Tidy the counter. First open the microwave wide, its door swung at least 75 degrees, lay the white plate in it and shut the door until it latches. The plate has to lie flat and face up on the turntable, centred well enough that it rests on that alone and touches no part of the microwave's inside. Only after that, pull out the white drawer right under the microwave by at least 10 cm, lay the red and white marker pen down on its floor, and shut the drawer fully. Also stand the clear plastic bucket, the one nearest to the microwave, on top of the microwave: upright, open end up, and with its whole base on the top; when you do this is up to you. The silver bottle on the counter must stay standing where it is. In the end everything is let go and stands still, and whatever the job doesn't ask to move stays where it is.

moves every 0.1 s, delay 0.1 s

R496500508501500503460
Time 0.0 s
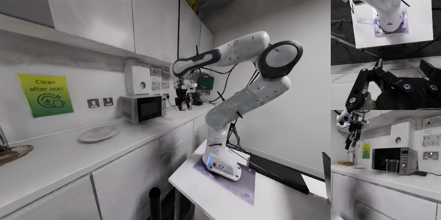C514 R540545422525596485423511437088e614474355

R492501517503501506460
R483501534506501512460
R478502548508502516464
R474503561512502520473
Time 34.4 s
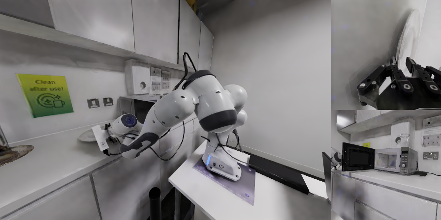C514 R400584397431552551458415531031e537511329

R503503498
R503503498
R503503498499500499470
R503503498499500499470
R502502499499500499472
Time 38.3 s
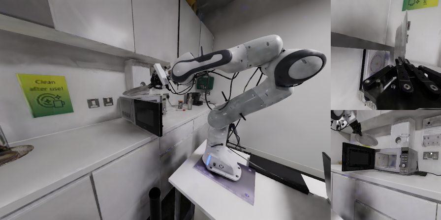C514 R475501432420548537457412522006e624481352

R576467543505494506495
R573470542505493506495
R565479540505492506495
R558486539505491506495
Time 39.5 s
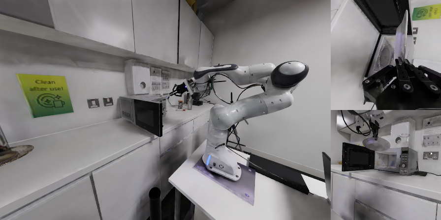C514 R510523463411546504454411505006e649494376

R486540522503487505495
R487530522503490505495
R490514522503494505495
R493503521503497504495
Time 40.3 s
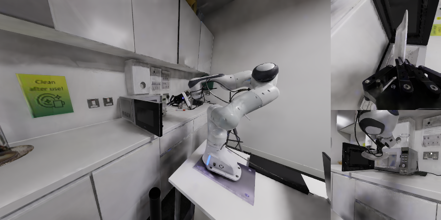C514 R506542466411545487455411497006e648493396

R500483513502503504495
R500484513502503504495
R500485511502502504495
R499488507502502503495
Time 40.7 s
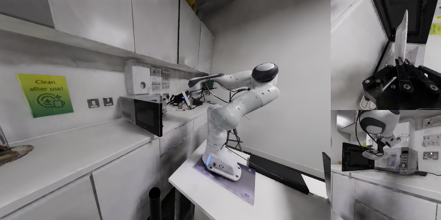C514 R506540469411544489456410496006e649493396

R499492503
R499496499
R500498498
R500500497
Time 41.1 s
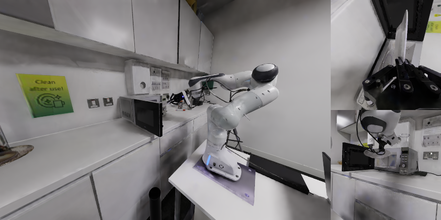C514 R506538470410542491458409495006e649494397

R500501497
R500502497
R500503498
R500502498
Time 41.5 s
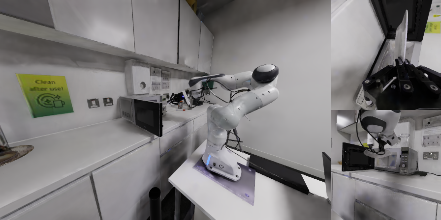C514 R506538470410542491458409495006e650494397

hold
hold
hold
hold
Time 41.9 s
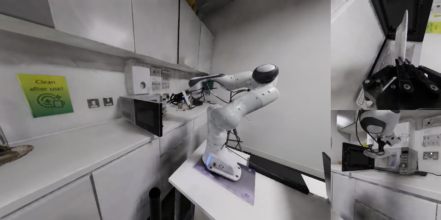C514 R506538469410542491458409495006e650494397

hold
R494506505
R487512510500501501495
R476523518499502501495
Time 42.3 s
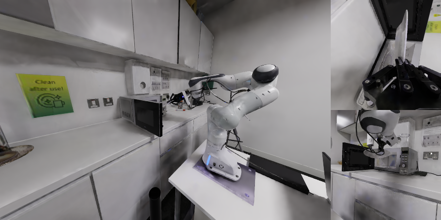C514 R505539470409542492459409496006e649495400

R466532523500503502495
R459536528501503502495
R456536532501503501495
R456531535502504500495
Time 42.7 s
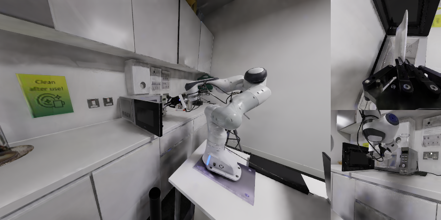C514 R494549476408538495462408501006e645498417

R457525538502505500495
R459518539503506500495
R460513538504507499495
R462507537504507500495
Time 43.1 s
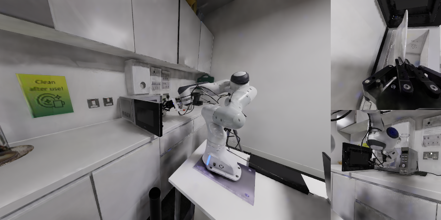C514 R482556485407538502462408505006e635500434

R463504536504507500495
R464501536504507500495
R464499536504507500495
R464498536504507501495
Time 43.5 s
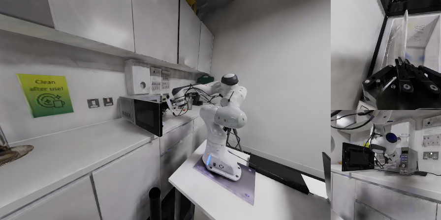C514 R473559491408539508462408508006e626502444

R463497536504508501495
R462496536504508501495
R462496536504508501495
R464498534504507501495
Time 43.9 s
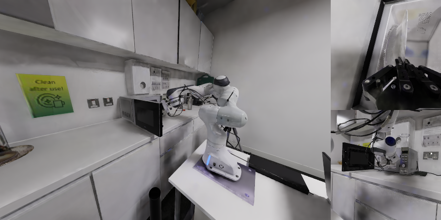C514 R462562499409538516463408511006e614506453

R467501533504507501495
R476503527504505501495
R484506522505504501495
R493508517505502500495
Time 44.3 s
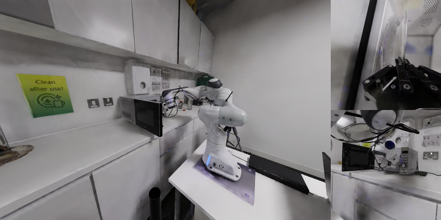C514 R454564503409537520465407514006e607510458

R498509514506501499495
R500511513506500498495
R501514512507500498495
R501515511507500497495
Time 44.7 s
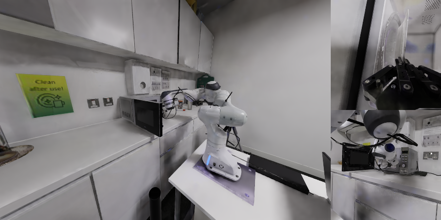C514 R453566504409535521467407515006e606515461

R502517510506500496495
R502515510506500496495
R502512509506499496494
R502510509506499496494
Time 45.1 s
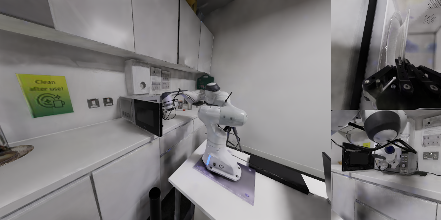C514 R453568505409534522468406514007e606518462

R502510509506500495494
R502510509506500495494
R502509509506500495494
R503509508505500495494
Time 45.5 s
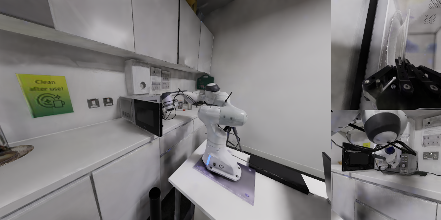C514 R453569505409534522468406512007e606519462

R503508507503500496494
R504507506503500496494
R504507505503500496494
R504506505503500496494
R504506505502500496524
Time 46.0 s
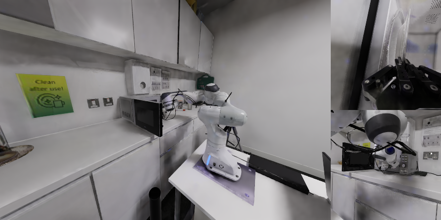C514 R453569506409534522467406511007e605519462

R504506505502500496524
R504505505502500497523
R503498503503500498514
R505502503502500497505
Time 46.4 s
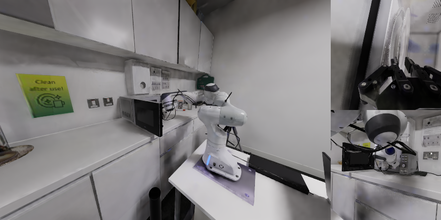C514 R452569506409535522467406511031e605519462

R506505502501500497500
R506505502502500497500
R506505502502500497500
R506505502502500497500
R506505502502500497500
R506505502502500497500
R506505502502500497500
R515501500502500497500
R524498498502500497500
R536493495502500497500
R548489491501500497500
R564481484501500497500
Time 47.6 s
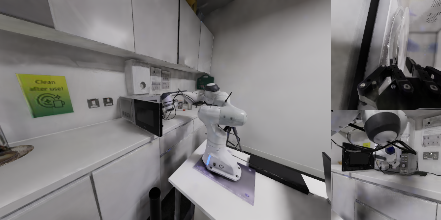C514 R456568507409535523467406510030e610518460

R576476477501499497500
R572465466498497497500
R563459457496496497500
R542456447492494495500
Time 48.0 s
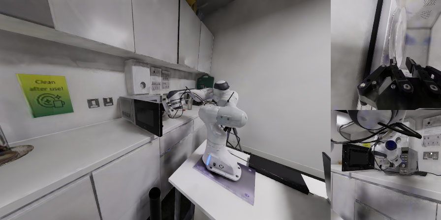C514 R475561505409534524468406512030e624510450

R524456440489494492500
R501456433485493489500
R485457429482493486500
R475460427480494483500
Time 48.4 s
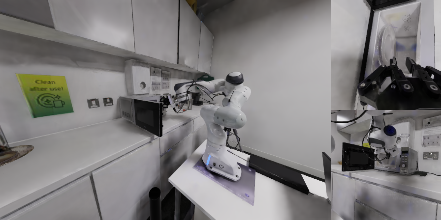C514 R479542489407535512468408521030e631494431

R470464428479495481500
R470469430482498479500
R469471433484500478500
R470474431489503478500
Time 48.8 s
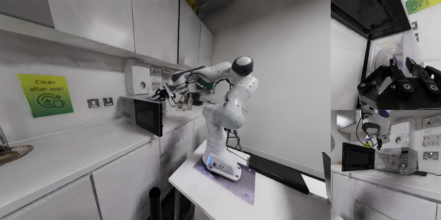C514 R470525467412547500456417535030e623476410

R471477429493505478500
R474484426499507477500
R478489424504509477500
R483498425509510476500
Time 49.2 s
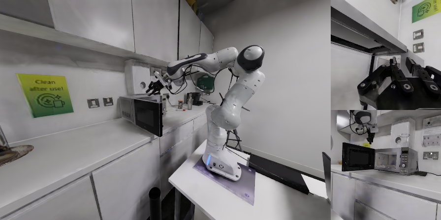C514 R461513445422562502443427538030e615468391

R488505428513511475500
R492512433514511474500
R494514438513511474500
R497519449510510477500
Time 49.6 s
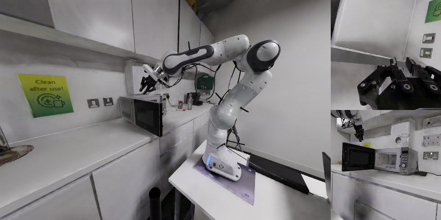C514 R457512421437576517431436533030e610467375

R498524460508509480500
R499537477505507484500
R500549489503505488500
R501556499501504491500
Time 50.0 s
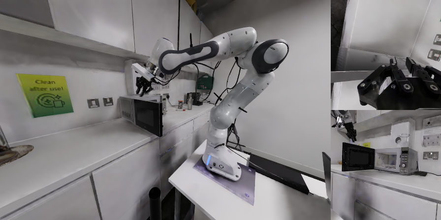C514 R456517409449582526425443533030e606467369

R503560504501503493500
R504551505501503495500
R504543504501502497500
R504530502501502497500
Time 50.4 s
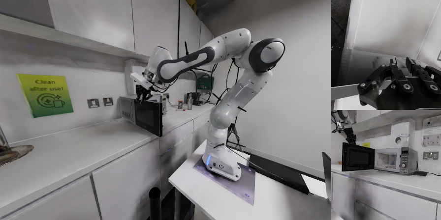C514 R456528410453584526423446534030e603466369

R503521501501502498500
R503517501501502498500
R503515500501502498500
R503516500501502497500
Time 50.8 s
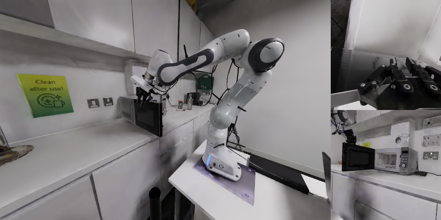C514 R456530411452584526423446534030e602466369

R503516500501502497500
R503514501501502498500
R502509501
R500504501
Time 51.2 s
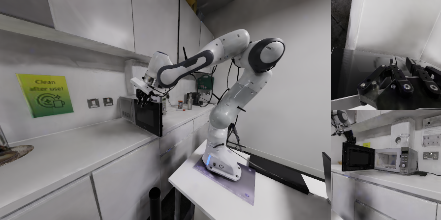C514 R457534411455585527423447535030e602466368

hold
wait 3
R506499505
R512499510
R521499516
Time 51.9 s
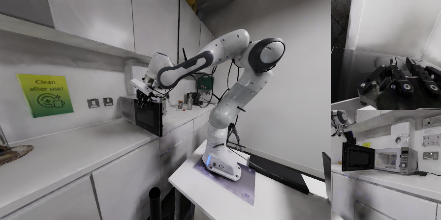C514 R457534411455585528423447536030e602466367

R528499520
R537498525
R544498526501498501500
R551498530
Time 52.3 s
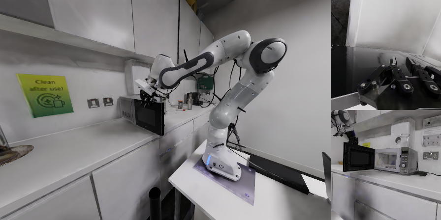C514 R464534420456585529424447537030e606467367

R555498532501498502500
R557499537501498502500
R558500541501497502500
R556500550501497502500
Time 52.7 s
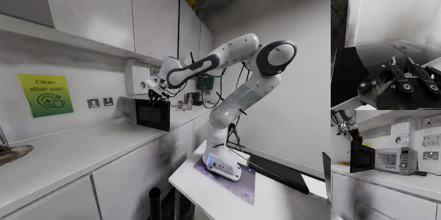C514 R478533432455584531425446537030e614470365

R554501559501498503500
R547501568502499503500
R541502573502499502500
R529502576502498501500
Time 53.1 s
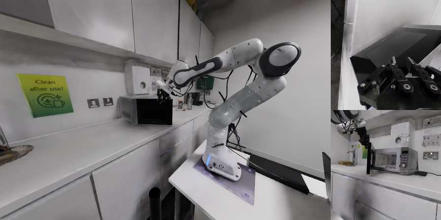C514 R491533452453582533427443538030e619472365

R518503579502498501500
R506503581
R499504583501498500500
R491504577e454476547
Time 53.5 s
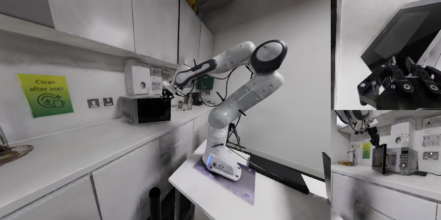C514 R498533474451580535429440537030e615469372

R485504570500498499500e453479547
R479503558
R477502551500498500500
R477502544
